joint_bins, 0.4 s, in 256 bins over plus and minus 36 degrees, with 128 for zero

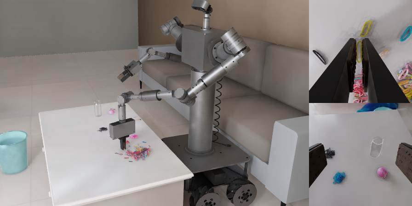R joints 61 -106 -68 -134 32 54 -9, 377 -437 292, 80 1 -60, -2 -100 -4, 78. L joints 31 114 -52 -36 -37 76 20, 505 72 21, 0 0 -100, -96 -29 0, 6. Camera 895 1678 897, -32 -88 -34, -94 34 0

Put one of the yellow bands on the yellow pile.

128 128 128 128 128 128 128 255 129 125 127 113 129 139 122 2
